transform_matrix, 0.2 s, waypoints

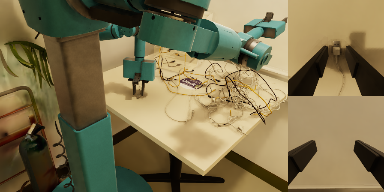R 897 -254 318, 99 -4 15, -6 -99 11, 71. L 331 73 26, -12 -7 -99, -52 85 0, 33. Camera -332 -653 616, 59 61 -53, 72 -69 0
right matrix: -0.144 -0.058 0.988 0.897 0.116 -0.992 -0.041 -0.254 0.983 0.109 0.150 0.318; gripper: 0.071
left matrix: -0.846 -0.520 -0.118 0.331 -0.516 0.854 -0.068 0.073 0.136 0.003 -0.991 0.026; gripper: 0.033

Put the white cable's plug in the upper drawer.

right matrix: -0.143 -0.053 0.988 0.897 0.119 -0.992 -0.035 -0.253 0.982 0.113 0.148 0.319; gripper: 0.072
left matrix: -0.850 -0.513 -0.117 0.329 -0.509 0.858 -0.068 0.072 0.136 0.002 -0.991 0.018; gripper: 0.032
